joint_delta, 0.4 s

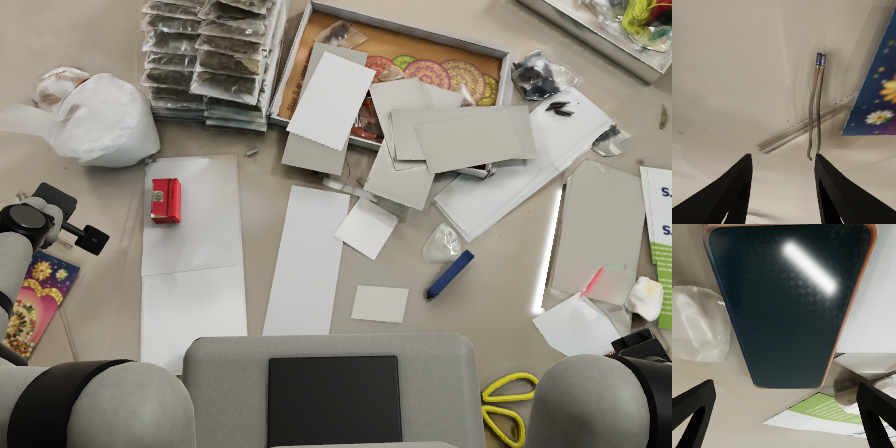R joints -25 81 -87 -75 -36 14 -5, 141 -585 56, 17 -39 -90, 92 39 0, 88. L joints -22 53 -36 -62 -65 -10 -39, 422 532 66, 21 39 -89, -90 43 -3, 40. Camera 106 49 999, 31 -6 -95, -2 -100 6

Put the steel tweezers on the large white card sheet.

R500500500500500500500502 L529503536500521516467499
